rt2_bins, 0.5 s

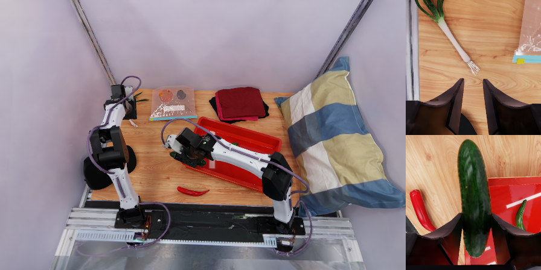R 251 93 126, 28 41 -87, 94 -30 16, 42. L 490 416 98, 57 9 -82, 13 -99 -2, 30. Camera -166 32 995, 53 1 -85, 3 -100 1

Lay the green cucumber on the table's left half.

0 86 170 118 132 140 130 255 111 109 136 128 125 87 152
